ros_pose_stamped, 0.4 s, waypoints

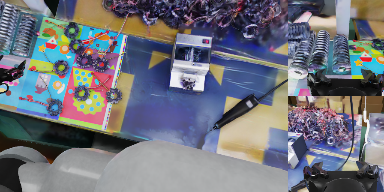R 297 -463 269, 78 28 -57, 34 -94 0, 89. L 325 560 76, 78 1 -63, 2 -100 1, 89. Camera 108 12 1133, 18 4 -98, 23 -97 0
right_pose: {position: {x: 0.2972, y: -0.4626, z: 0.2695}, orientation: {x: -0.872, y: -0.150, z: -0.459, w: 0.081}}
right_gripper: {position: 0.0894}
left_pose: {position: {x: 0.3253, y: 0.5602, z: 0.0756}, orientation: {x: -0.903, y: -0.011, z: -0.430, w: 0.002}}
left_gripper: {position: 0.0894}

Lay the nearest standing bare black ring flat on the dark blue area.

left_pose: {position: {x: 0.3186, y: 0.5681, z: 0.0677}, orientation: {x: -0.907, y: -0.018, z: -0.421, w: 0.009}}
